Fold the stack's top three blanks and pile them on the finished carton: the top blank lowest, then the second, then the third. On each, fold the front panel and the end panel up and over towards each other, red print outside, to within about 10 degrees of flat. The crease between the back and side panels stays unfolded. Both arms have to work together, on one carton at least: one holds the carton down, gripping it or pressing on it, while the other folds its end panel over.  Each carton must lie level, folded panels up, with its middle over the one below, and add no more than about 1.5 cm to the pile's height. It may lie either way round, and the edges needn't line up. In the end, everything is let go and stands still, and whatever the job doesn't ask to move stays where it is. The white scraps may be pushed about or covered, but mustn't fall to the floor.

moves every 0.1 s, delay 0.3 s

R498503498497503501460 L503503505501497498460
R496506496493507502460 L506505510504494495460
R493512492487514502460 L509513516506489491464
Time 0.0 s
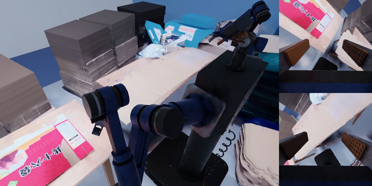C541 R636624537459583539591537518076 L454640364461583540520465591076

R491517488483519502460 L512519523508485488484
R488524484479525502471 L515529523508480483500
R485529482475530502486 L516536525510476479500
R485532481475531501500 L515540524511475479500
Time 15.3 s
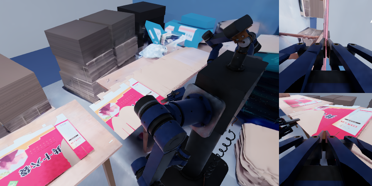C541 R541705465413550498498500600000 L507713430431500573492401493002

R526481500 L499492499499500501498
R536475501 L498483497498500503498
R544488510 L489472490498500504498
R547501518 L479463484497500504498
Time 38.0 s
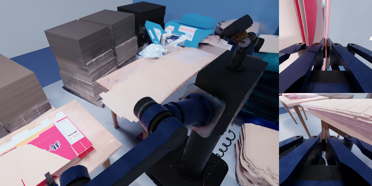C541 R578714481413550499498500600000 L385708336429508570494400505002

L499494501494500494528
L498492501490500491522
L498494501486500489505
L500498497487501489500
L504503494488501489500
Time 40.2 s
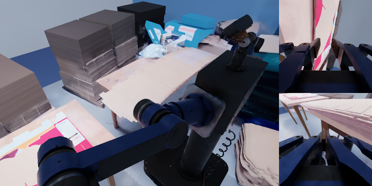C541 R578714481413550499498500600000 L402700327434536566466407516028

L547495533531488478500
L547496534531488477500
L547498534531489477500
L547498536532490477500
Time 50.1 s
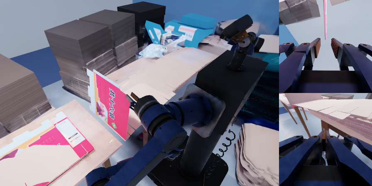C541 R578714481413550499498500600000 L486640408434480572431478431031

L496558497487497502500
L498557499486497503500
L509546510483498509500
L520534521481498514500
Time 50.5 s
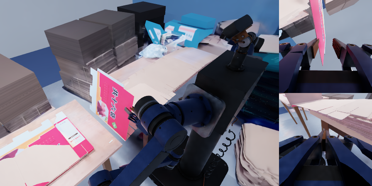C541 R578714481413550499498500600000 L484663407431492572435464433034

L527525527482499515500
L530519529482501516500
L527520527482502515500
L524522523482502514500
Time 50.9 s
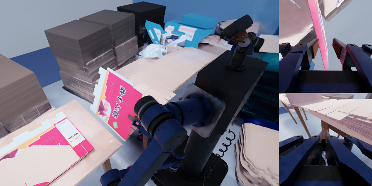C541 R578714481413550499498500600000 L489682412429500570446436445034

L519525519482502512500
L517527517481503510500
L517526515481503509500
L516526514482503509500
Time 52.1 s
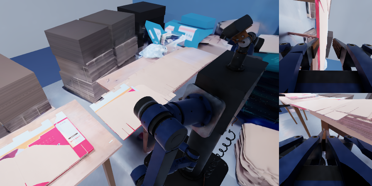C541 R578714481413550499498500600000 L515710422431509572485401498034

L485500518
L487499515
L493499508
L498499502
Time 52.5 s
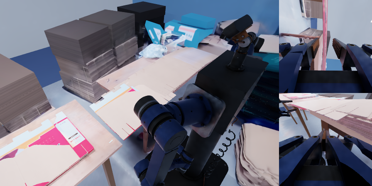C541 R578714481413550499498500600000 L510715427431501572492401494034

hold
hold
L500500500500500501465
L500500500500500501465
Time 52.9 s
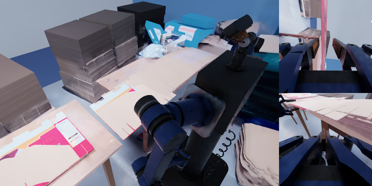C541 R578714481413550499498500600000 L508714430431501573492401493034

L500500500500500500478
hold
hold
hold
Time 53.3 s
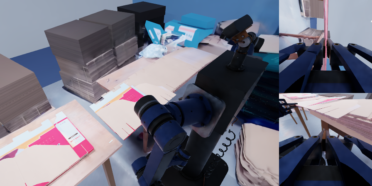C541 R578714481413550499498500600000 L507714430431501573492401493003

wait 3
R492500502
R483499503
R470494505
R462491507
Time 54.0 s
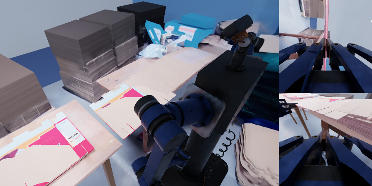C541 R578714481413550499498500600000 L507714430431500573492401493002

R474473505
R488458502
R486460496
R478464488
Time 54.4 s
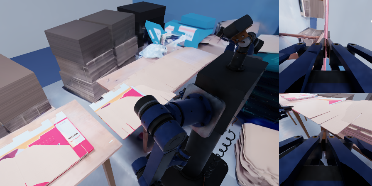C541 R566710482414551498498501600000 L507714430431500573492401493002

R470475479
R464485475
R464501472
R467514472
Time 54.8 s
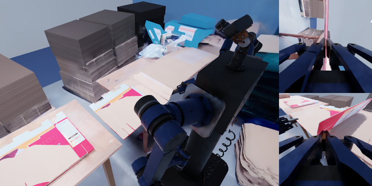C541 R560696481414551499499500600000 L507714430431500572492401493002

R475521477
R484524483
R491522489
R494517492
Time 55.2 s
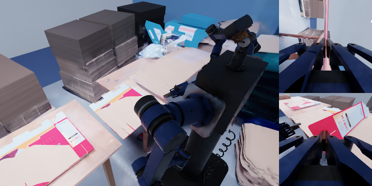C541 R545697469413550498498500600000 L507714430431500572492401493002

R497509496
R500502498
hold
hold
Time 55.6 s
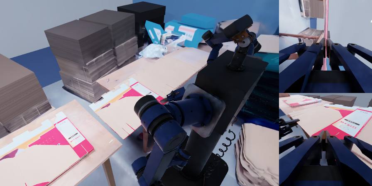C541 R540705465413550499498500600000 L507714430431500572492401493002

hold
R506495500
R511490499
R521483500 L499491499
R530476500 L498482498499500502498
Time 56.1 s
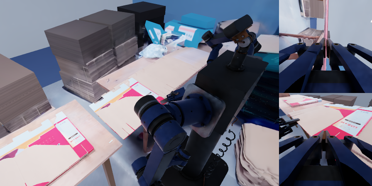C541 R540706465413550498498500600000 L507714430431500572492401493002

R537481506 L491469493498500504498
R541488512 L485458488498500504498
R542495518 L467468475499500503498
R541499520 L451481464
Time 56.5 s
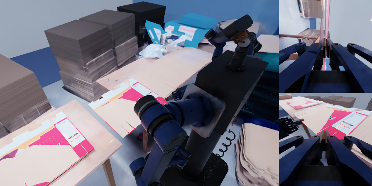C541 R551697465413550498498500600000 L507709429431500573495400495002

R531500515 L444492459499500501498
R522501511 L441499457
R510500505 L441500456499499500498
R502501502 L442500457
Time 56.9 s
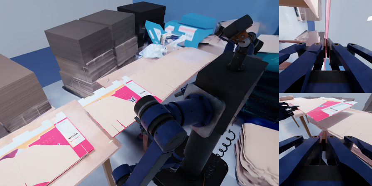C541 R566694470413549498498500600000 L494697420431499573499400497002

L440500457
L441500457
L441499457
L441499456498499501498
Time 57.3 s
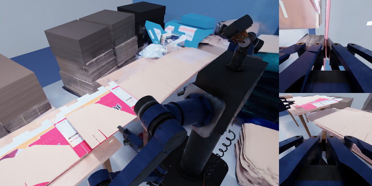C541 R571694473413550499498500600000 L466697399431500572498400498002

L441499457
L441499457
L442499457
L442499457
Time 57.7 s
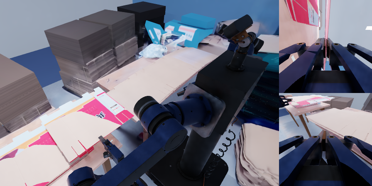C541 R571694473413550499498500600000 L441697381430501572497400498002

L442499458
L442499458499499501498
L448505460498499500498
L455511463
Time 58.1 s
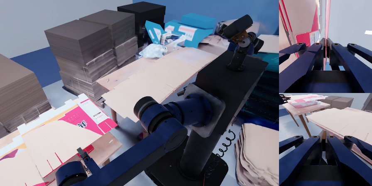C541 R571694473413550499498500600000 L416697362430501572497400498002

L464517467498500499498
L471522471497500497498
L480517479498500497498
L486511486
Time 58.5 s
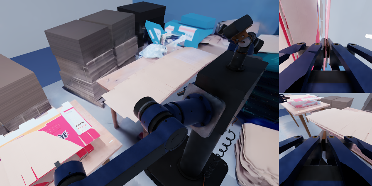C541 R571694473413550499498500600000 L394701345430503571497400501002

L493506493
L499502499
hold
hold
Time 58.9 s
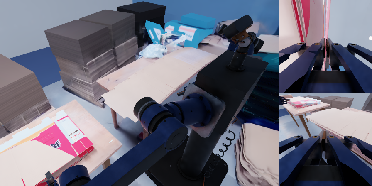C541 R571694473413550499498500600000 L386707336430507571494400504002

hold
R501500500500500500530 L499496500496500496528
R500500500500500500530 L498493501492500493528
R500500501500501500524 L497491500488500491522
R500500500500500500506 L499494500485500488505
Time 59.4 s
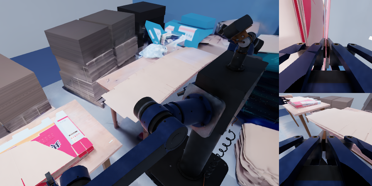C541 R571694473413550499498500600000 L386707336430507571494400504002

L503497495487500488500
L507501491489501490500
L515500484494501495500
L520495479
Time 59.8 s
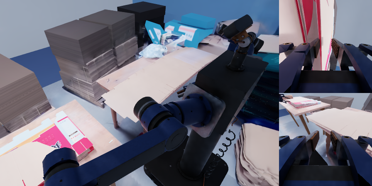C541 R571694473413550498498500600029 L386706335433533566477406523028

L527491472501499500500
L530484468502499502500
L523487475
L517492482500500501500
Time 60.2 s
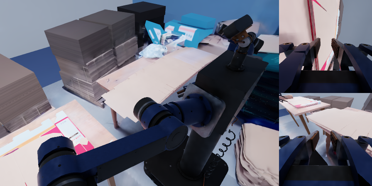C541 R571694473413550498498500600029 L394705329436541565471409529028

L508496491
L502500497
hold
hold
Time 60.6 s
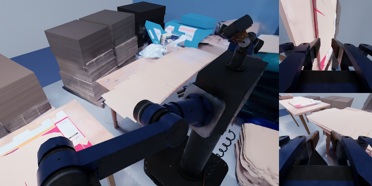C541 R571694473413550498498500600029 L402700320435538565473408527028

hold
hold
hold
hold
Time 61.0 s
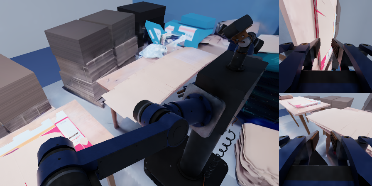C541 R571694473413550498498500600029 L403699319435538565473408528028

hold
hold
hold
hold
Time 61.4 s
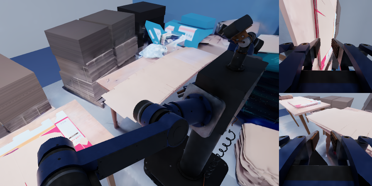C541 R571694473413550498498500600029 L403699319435538565473408528028

hold
hold
hold
hold
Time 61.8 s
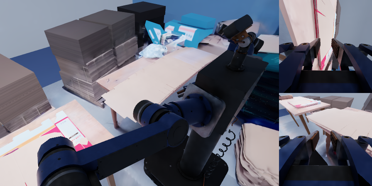C541 R571694473413550498498500600029 L403699319435538565473408528028

done
